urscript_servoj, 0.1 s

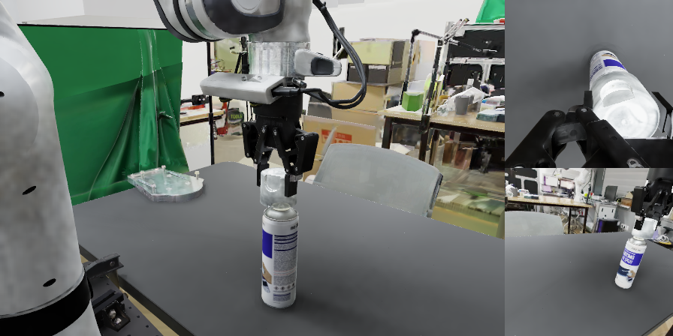R joints -16 -24 14 -160 8 136 -9, 356 -22 219, -2 -2 -100, 1 100 -2, 58. Camera -55 -416 436, 64 70 -31, 74 -67 0
servoj([-0.2849, -0.4158, 0.2473, -2.8004, 0.1370, 2.3741, -0.1648])
rq_move(87)

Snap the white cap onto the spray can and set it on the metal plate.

servoj([-0.2883, -0.3649, 0.2552, -2.8053, 0.1316, 2.4395, -0.1589])
rq_move(205)
